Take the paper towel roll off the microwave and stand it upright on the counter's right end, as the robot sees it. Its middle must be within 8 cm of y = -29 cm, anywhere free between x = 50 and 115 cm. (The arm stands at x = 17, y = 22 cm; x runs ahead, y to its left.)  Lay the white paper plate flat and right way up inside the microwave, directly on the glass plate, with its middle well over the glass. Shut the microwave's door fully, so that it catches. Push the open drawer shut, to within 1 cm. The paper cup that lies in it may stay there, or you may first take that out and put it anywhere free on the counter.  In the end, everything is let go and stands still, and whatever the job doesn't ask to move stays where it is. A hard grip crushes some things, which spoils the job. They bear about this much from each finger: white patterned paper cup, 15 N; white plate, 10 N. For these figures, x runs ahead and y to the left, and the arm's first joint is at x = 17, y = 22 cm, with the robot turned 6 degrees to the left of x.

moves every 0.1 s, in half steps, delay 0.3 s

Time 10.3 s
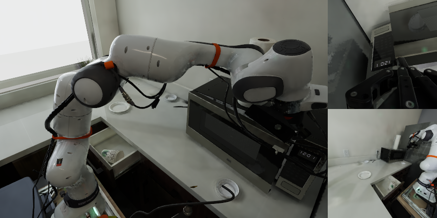C532 R600605372539591515465500594000e457554376

R496506472
R495502480
R495498486
R495496492
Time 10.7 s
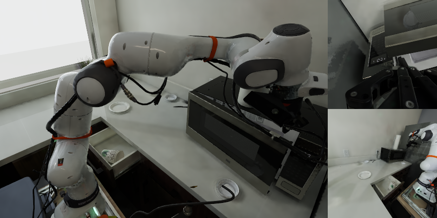C532 R600601374536592512468500595000e457554377

R496496494
R496498496
hold
hold
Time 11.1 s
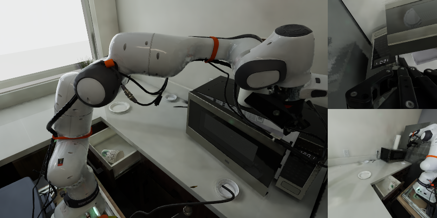C532 R599602372536593511469500595000e457554377

hold
hold
hold
hold
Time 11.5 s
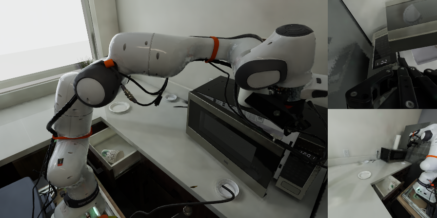C532 R599601371536593511469500595000e457554377

hold
hold
hold
hold
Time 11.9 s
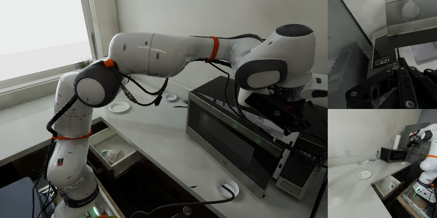C532 R599601371536593511469500595000e457554377

hold
hold
hold
hold
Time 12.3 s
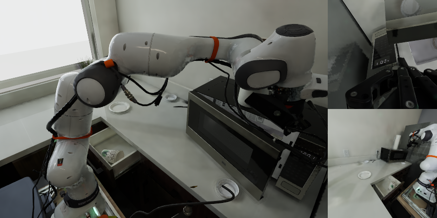C532 R599601371536593512469500595000e457554377

hold
hold
hold
hold
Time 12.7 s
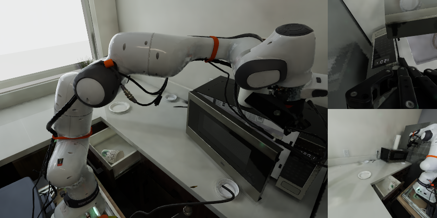C532 R599601371536593512469500595000e457554377

hold
R510512527500502502500
R520520554500504504500
R531530576500506504500
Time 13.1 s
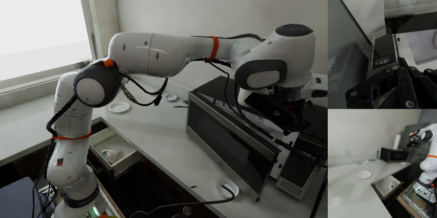C532 R599601371535593512469500595000e457554377

R533528565498506504500
R538544557496508504500
R543554549496508502500
R545558543496510500500
